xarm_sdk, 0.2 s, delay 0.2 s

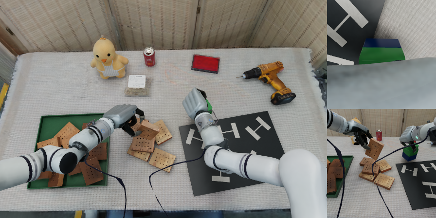R 554 -162 100, 9 -19 -98, 88 47 -1, 62, tips -21 86 134, -30 138 150, -37 81 95, -41 87 70, -53 92 57. L 459 60 159, -30 -62 -72, 95 -26 -17, 18, tips -3 97 117, 15 116 144, 23 82 97, 37 84 82, 59 86 88. Camera 197 -27 902, 41 1 -91, -3 -100 -2
right.set_servo_cartesian([554.2, -161.8, 100.2, -179.7, 11.9, 117.9])
right.set_gripper_position(514)
right.move_thumb(-21.0, 86.2, 134.2)
right.move_index(-30.0, 137.7, 149.5)
right.move_middle(-36.6, 81.0, 94.6)
right.move_ring(-41.2, 86.9, 70.3)
right.move_little(-53.4, 91.5, 57.4)
left.set_servo_cartesian([459.3, 60.3, 158.7, -166.7, 42.0, 83.4])
left.set_gripper_position(151)
left.move_thumb(-3.4, 96.6, 117.0)
left.move_index(14.8, 115.7, 143.7)
left.move_middle(22.7, 81.8, 96.9)
left.move_ring(37.0, 83.9, 82.0)
left.move_little(59.2, 85.5, 87.6)

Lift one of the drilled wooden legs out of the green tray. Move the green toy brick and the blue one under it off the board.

right.set_servo_cartesian([576.0, -145.5, 100.1, -179.9, 11.9, 121.3])
right.set_gripper_position(142)
right.move_thumb(-21.0, 86.1, 134.2)
right.move_index(-30.1, 137.6, 149.5)
left.set_servo_cartesian([466.7, 28.6, 162.7, -161.2, 42.9, 88.3])
left.set_gripper_position(0)
left.move_index(14.8, 115.2, 143.4)
